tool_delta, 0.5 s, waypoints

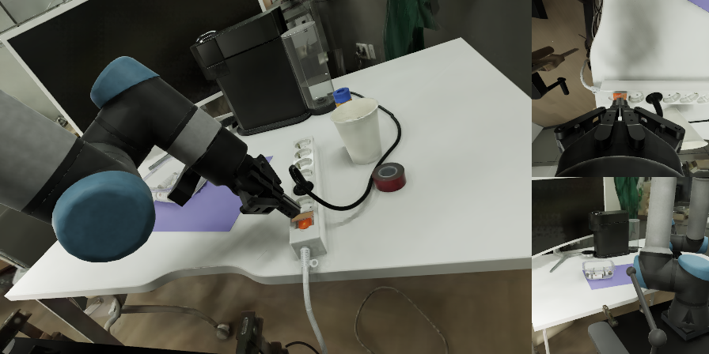R -84 287 373, 45 89 -5, 10 0 100, 1. Camera 361, -21 50 84, 92 39 0

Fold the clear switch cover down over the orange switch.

R500495503501499500499
